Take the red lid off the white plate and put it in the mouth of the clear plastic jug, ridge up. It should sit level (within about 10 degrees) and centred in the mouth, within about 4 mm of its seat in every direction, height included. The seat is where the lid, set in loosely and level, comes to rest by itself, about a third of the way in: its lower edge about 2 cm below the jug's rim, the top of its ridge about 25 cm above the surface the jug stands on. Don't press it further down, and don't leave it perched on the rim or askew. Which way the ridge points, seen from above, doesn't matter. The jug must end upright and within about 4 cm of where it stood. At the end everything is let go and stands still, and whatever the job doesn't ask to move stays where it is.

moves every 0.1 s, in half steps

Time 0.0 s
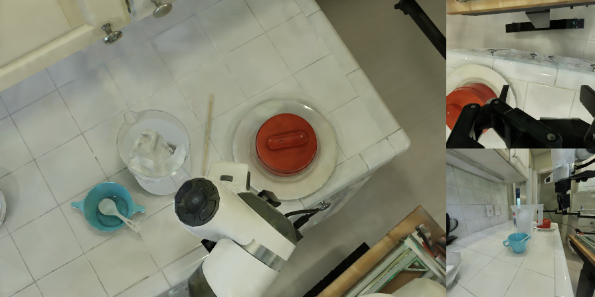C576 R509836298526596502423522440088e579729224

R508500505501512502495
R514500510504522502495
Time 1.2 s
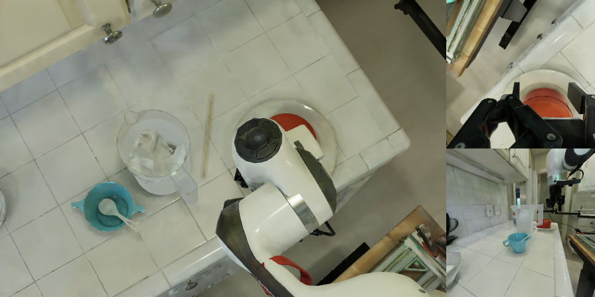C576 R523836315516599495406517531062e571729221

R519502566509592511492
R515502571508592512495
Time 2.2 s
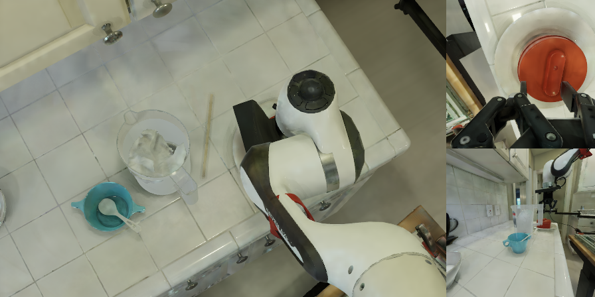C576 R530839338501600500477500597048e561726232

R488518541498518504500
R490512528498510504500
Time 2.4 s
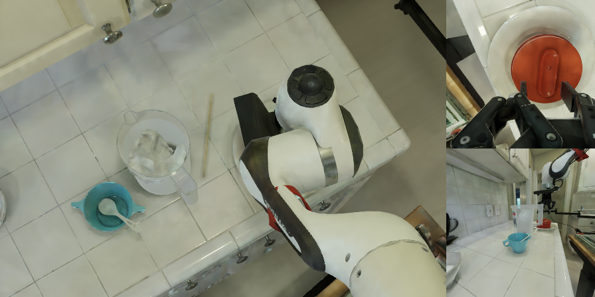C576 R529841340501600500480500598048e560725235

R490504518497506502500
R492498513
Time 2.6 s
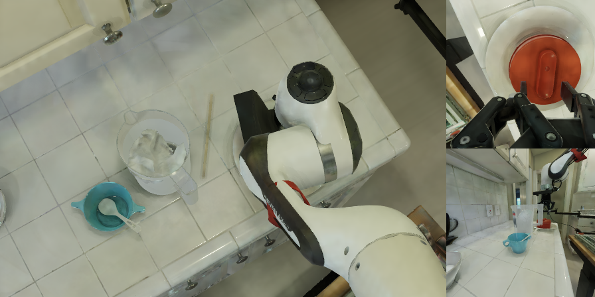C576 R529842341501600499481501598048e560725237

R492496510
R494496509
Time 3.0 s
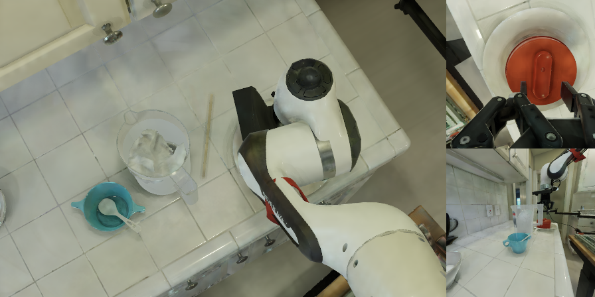C576 R528841342500600500482500598048e560725238

hold
hold
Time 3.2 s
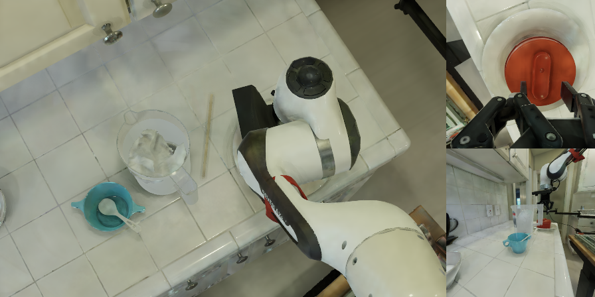C576 R528841342500600499483501598048e559725238

hold
R502498496
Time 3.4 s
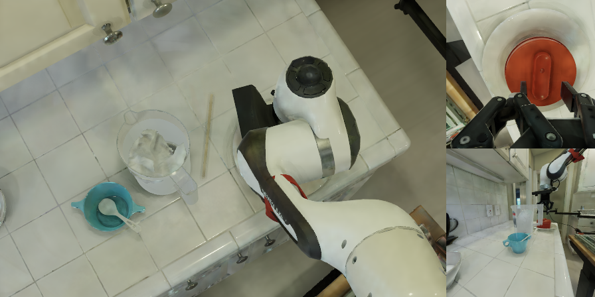C576 R528841342500600499483501598048e559725239

R501498497
hold
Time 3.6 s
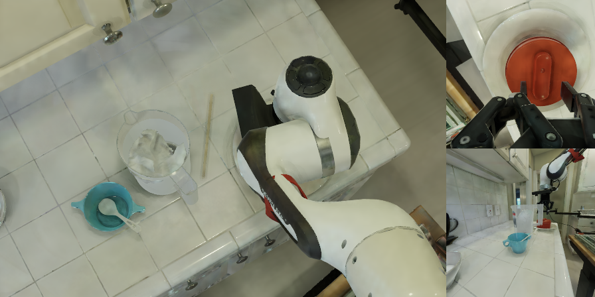C576 R528841342500600499483501598048e559725239

hold
R501510502
R501522504
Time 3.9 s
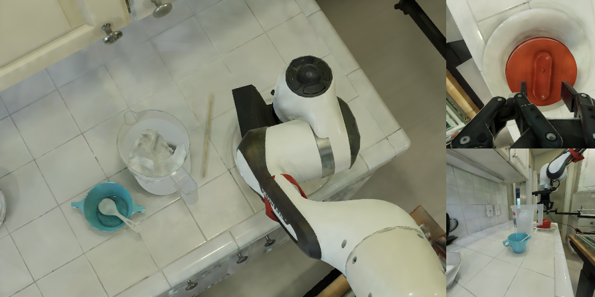C576 R528841342500600498483502598048e559725239

R502540506
R501556509
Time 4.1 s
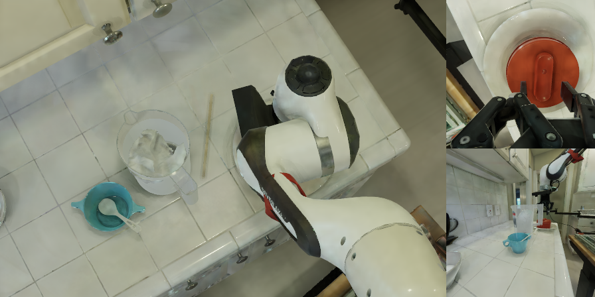C576 R528843342500600497483503598048e559725240

R500562512
R501564509
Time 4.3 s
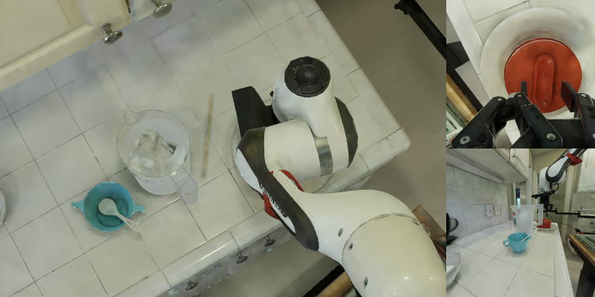C576 R528847343499600497483503598048e559724243

R503554508
R503544508
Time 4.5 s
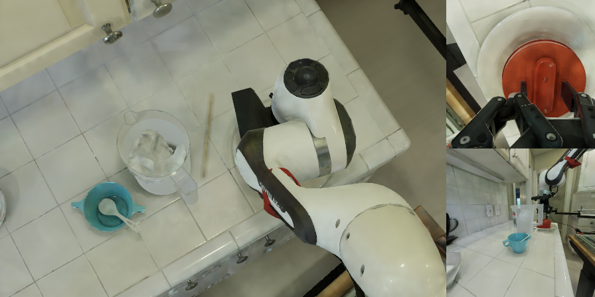C576 R528851343499600496483504599048e558724246

R503530505506500498500
R503518505506500498500
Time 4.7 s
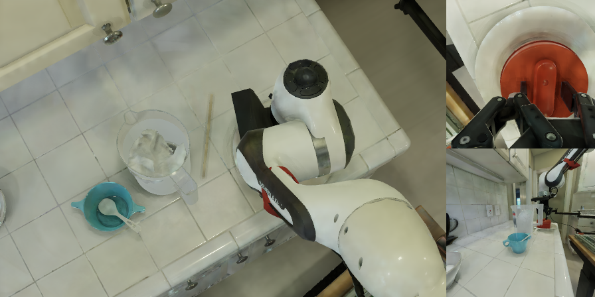C576 R528853343499600496484504599048e558724248

R505510504506498498500
R507508503506498498500
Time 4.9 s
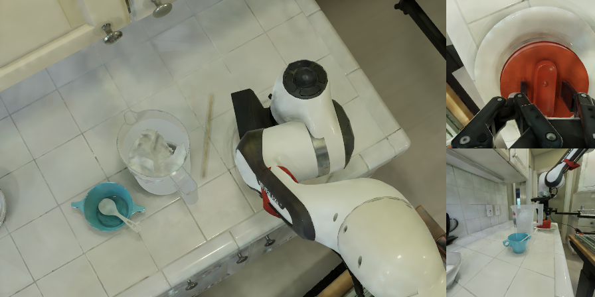C576 R527853343499600496484504599048e558724248

R507506503506498498460
R507506503506498498460
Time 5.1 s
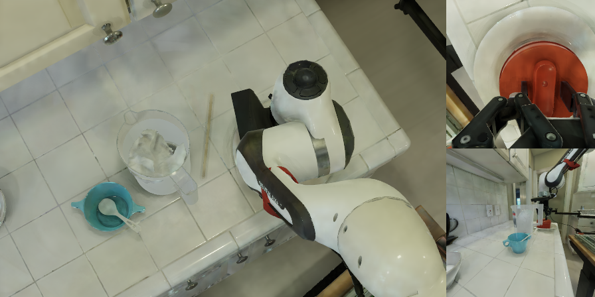C576 R527853343499600497484503599042e558724248

R507506503506498498460
R508506497503498498463
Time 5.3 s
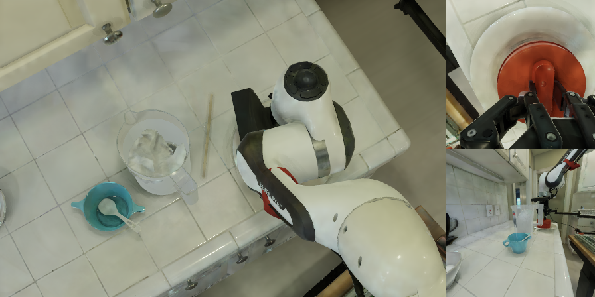C576 R527853344498600499484501599027e558724248

R508506495502498496473
R507508493501498497475
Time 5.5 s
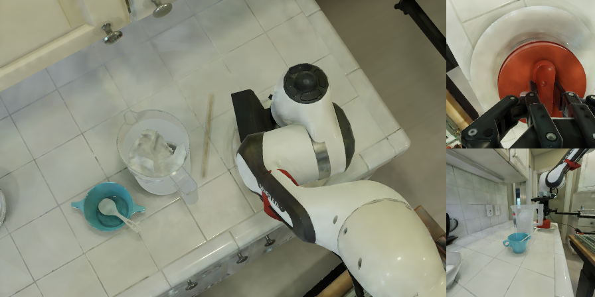C576 R527853344499600499483500599025e558724248

R507506493499500498476
R506506494499500498476
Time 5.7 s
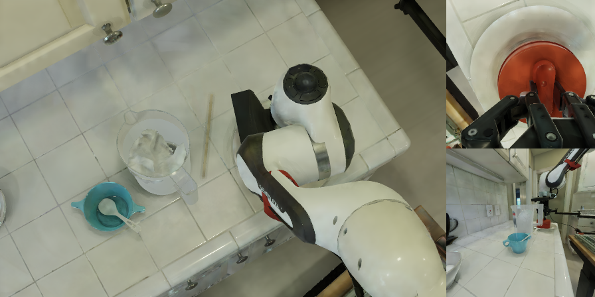C576 R527853344499600500483500599025e558724247

R506506494
R506506494
R506506494
R506506494
R506490494
R506472494
R498442494
R493410493
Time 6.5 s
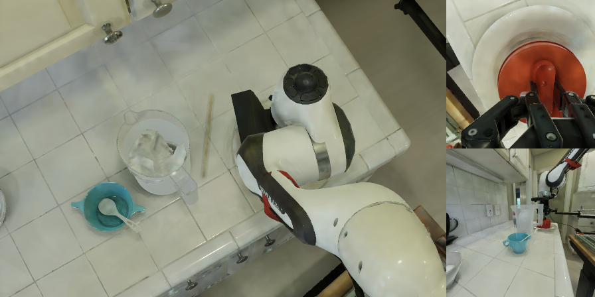C576 R528851344499600499483501599025e558724246

R468378492499494498490
R447356492500490500490
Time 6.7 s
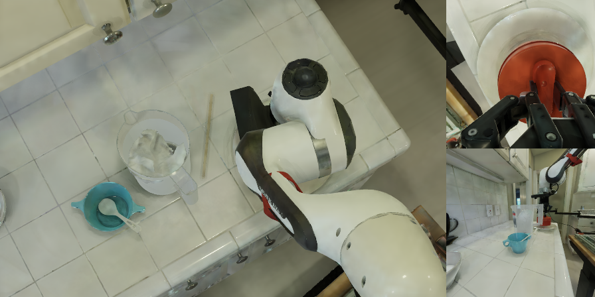C576 R527844344500600499482501598025e558725242

R425348487500486500490
R414348485498484501490
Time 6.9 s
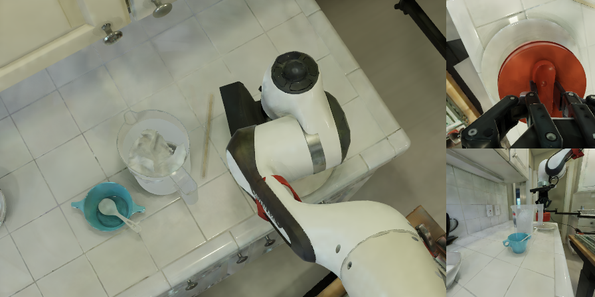C576 R522834343501600500478500598025e559725237

R407350482497484502490
R407354482498486504490
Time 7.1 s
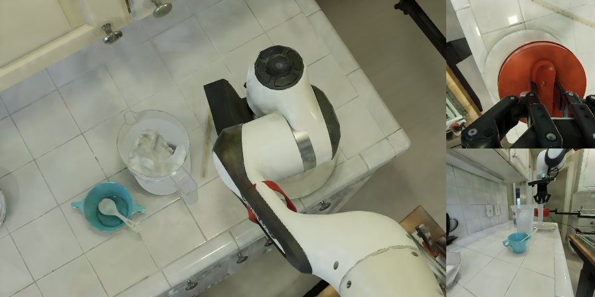C576 R517824342502600501474499597025e559725234

R405356483496486505490
R405356483494486506490
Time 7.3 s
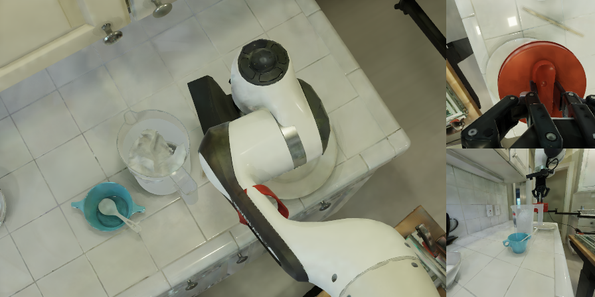C576 R511815342502600502470499596025e560725233

R397362481493486504490
R389366479493486504490
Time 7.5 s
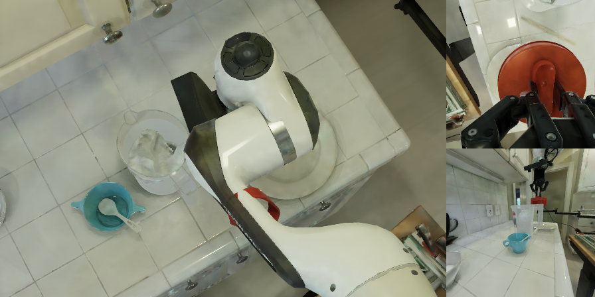C576 R505806341502600503467498594025e559726233

R368396476492484505490
R352426477492484505490
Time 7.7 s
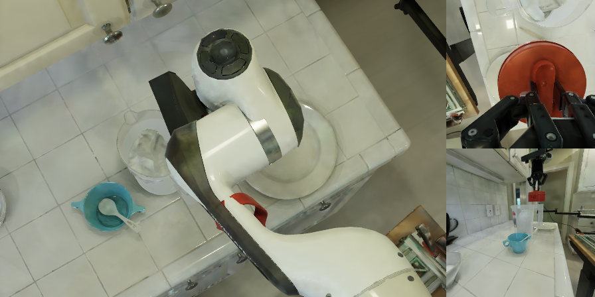C576 R497798339502600504463497593025e559725234

R343464478489484505490
R340490478489486505490
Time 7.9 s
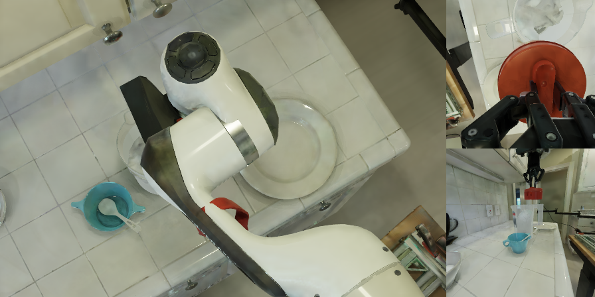C576 R487796337501600504460497591025e557725237

R358510483488490503490
R377522487489494502490
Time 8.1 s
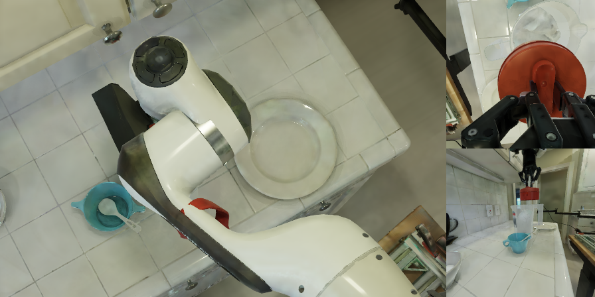C576 R477798335501600502457499590025e555725242

R407524496492496503490
R427520502
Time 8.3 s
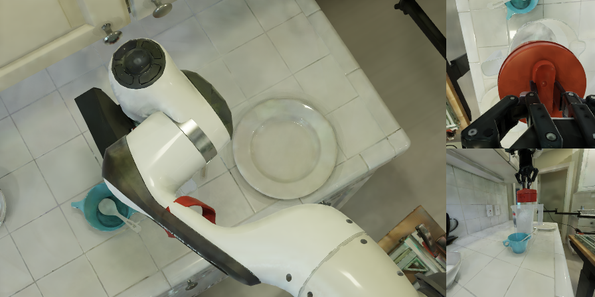C576 R471801334501600500457500590025e553725246

R451508506
R466494506
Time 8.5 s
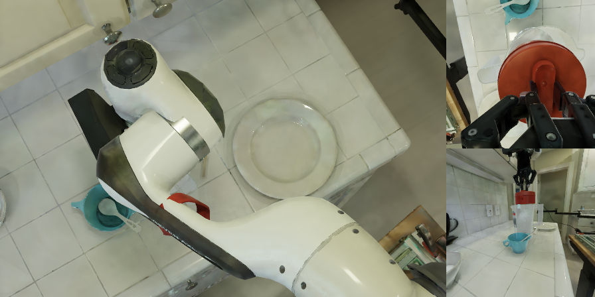C576 R469804334501600499457501590025e552725249

R474486505
R479482504
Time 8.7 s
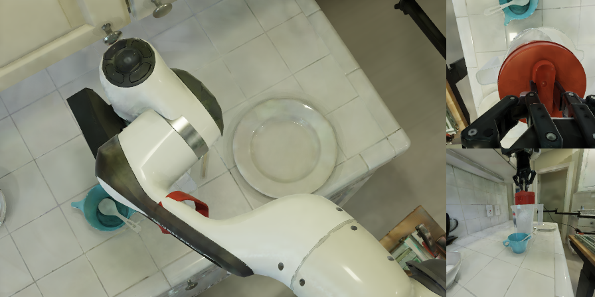C576 R468804335501600499457501590025e552725249

R481482503
R482482502
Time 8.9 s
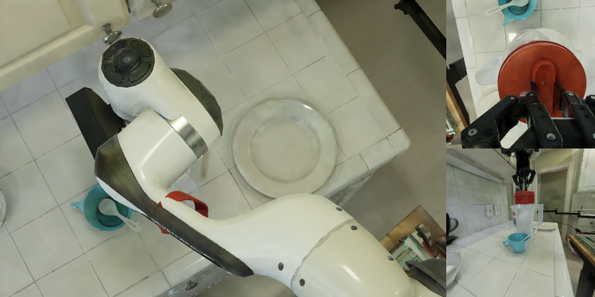C576 R468803335500600500456500590025e552725249

R484486501
R491492501
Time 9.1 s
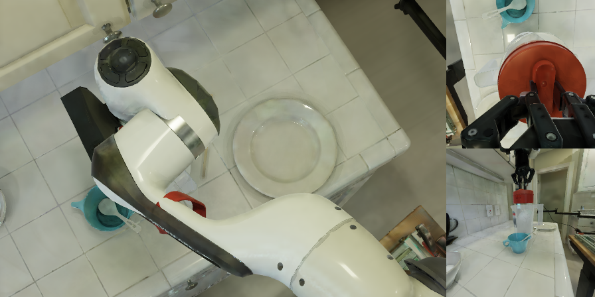C576 R466802335499600500456499590025e552725250

R497496499
R504500499
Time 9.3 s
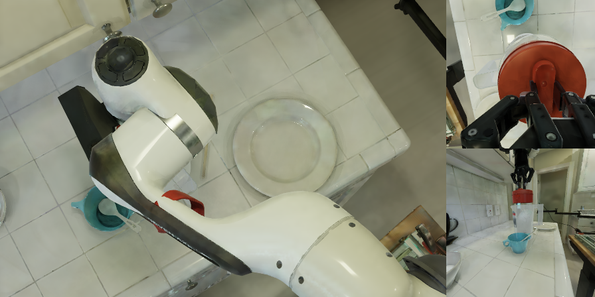C576 R465802335499600500456500590025e551725251

R506500498
R506500498
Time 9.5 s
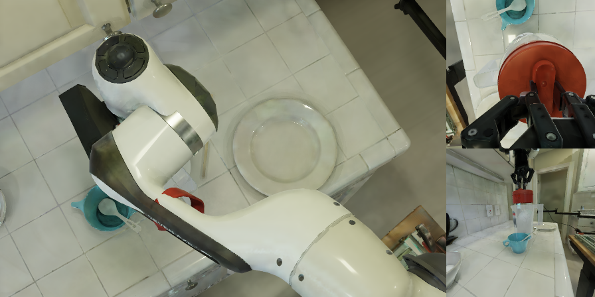C576 R466802335500600499456501590025e551725251

R503498498
R502498496
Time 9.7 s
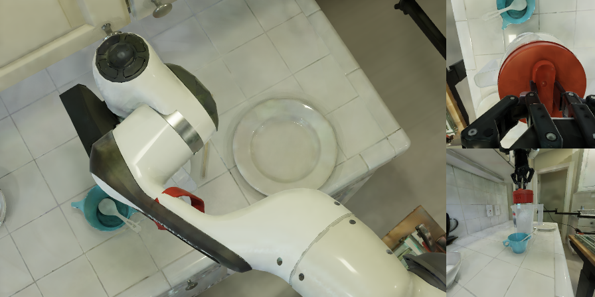C576 R466802335500600499456501590025e551725251

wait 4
R499504498
R497508495
R493512493
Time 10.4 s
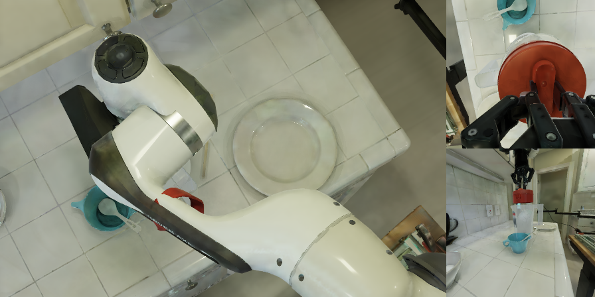C576 R466802335500600499456501590025e551725251

R493512493
R494514494
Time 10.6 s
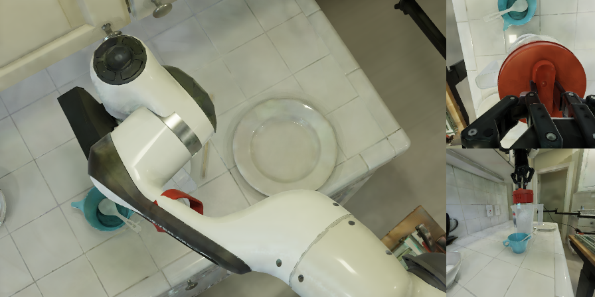C576 R465802334500600499456501590025e551725251

R496514498
R497514499
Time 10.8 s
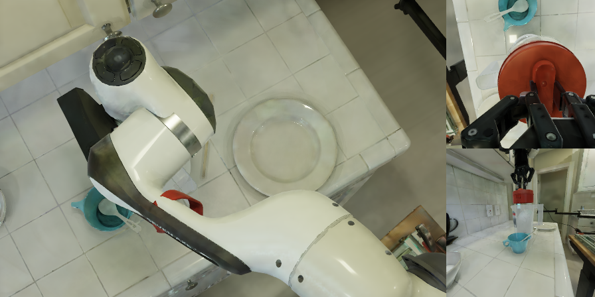C576 R465802334500600499456501590025e551725251

R498514501
R498512501
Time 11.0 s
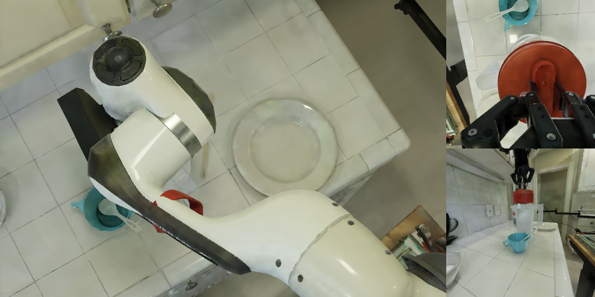C576 R465803334500600498456502590025e551725251

R497512502
R495508503
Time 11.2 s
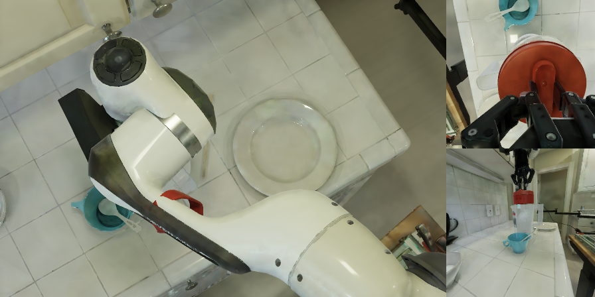C576 R465803334500600498456502590025e551725251

R495512503
R496514501
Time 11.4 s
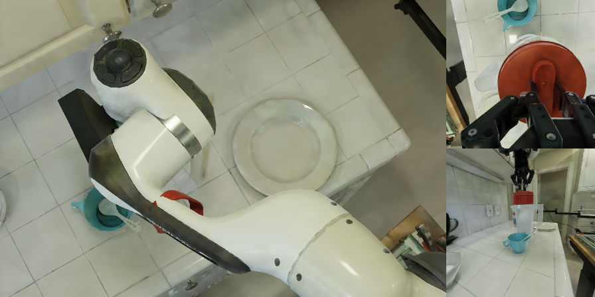C576 R465804334500600499456501590025e551725251

R498516501
R498518501
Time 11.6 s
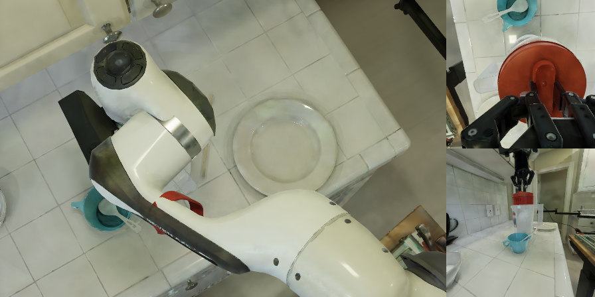C576 R465805334500600499456501590025e551725251

R498518501
R498518501
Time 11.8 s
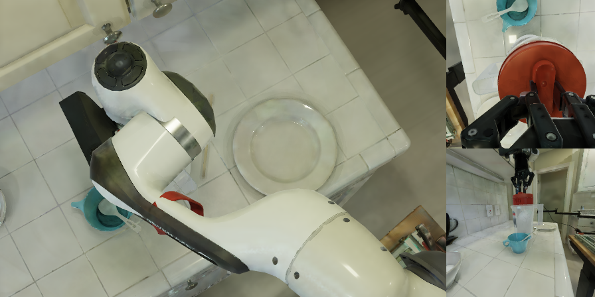C576 R465807334500600499456501590025e551725252

R498520501
R498520501
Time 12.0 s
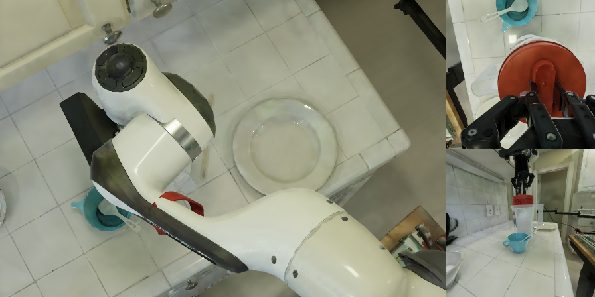C576 R465808334500600499456501590025e551725252

R498518501
R498518501
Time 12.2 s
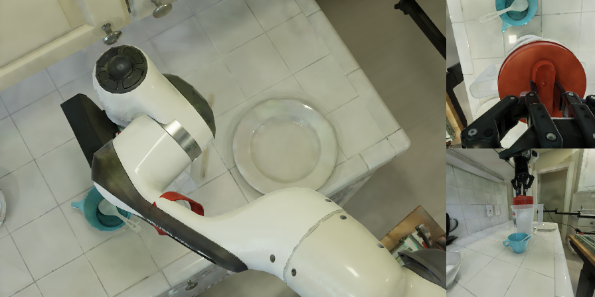C576 R465810334500600499456501590025e551725252

R498518501
R498518501
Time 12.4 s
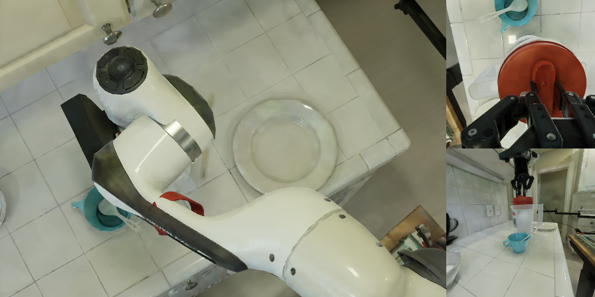C576 R464810334500600499456501590025e551725252

R500516500
R500500500
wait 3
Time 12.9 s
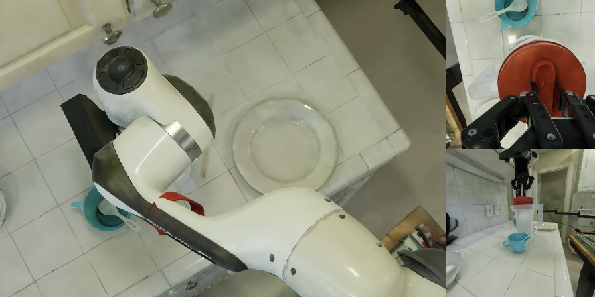C576 R464810334500600499456501590025e551725252

R500500500500500500523
R500500500500500500523
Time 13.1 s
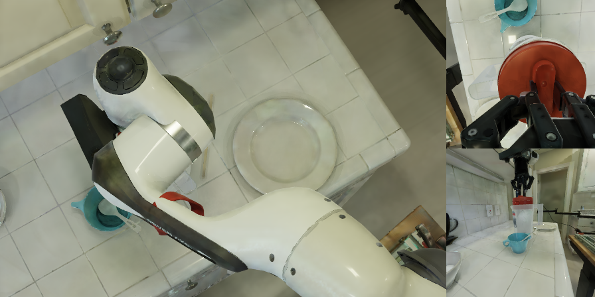C576 R464810334500600499456501590029e551725252

R500500500500500500523
R500500500500500500516
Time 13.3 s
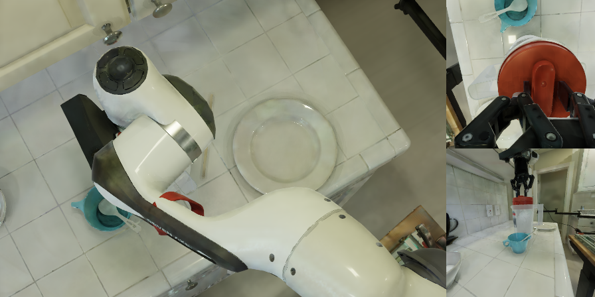C576 R464810334500600499456501590045e551725252

R500500500500500500508
hold
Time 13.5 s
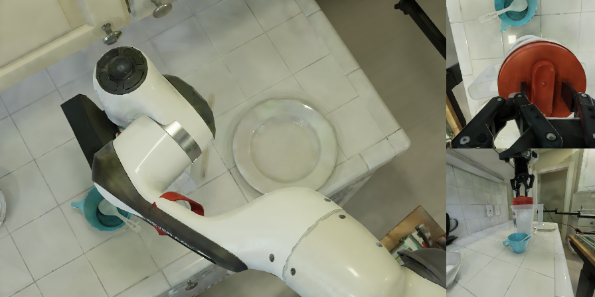C576 R464810334500600499456501590049e551725252

hold
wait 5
R500484500500500500512
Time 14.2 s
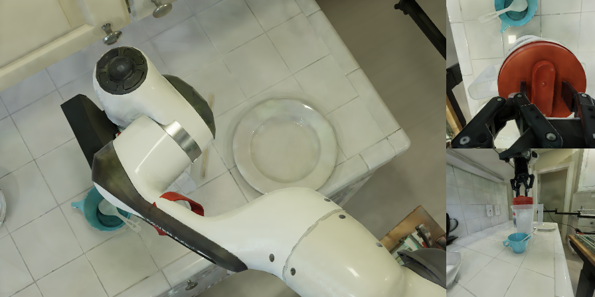C576 R464810334500600499456501590050e551725252

R500466500500500500512
R507438493500500500524
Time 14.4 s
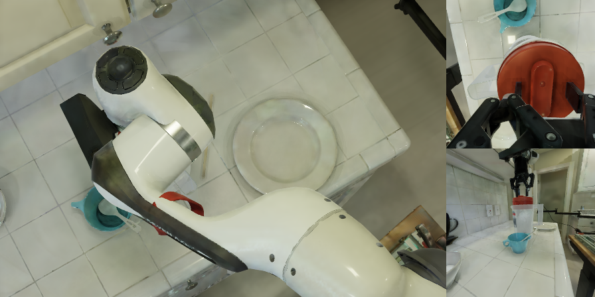C576 R464809335499600500456500590060e551725252

R517414486500500500515
R539408468499500498526
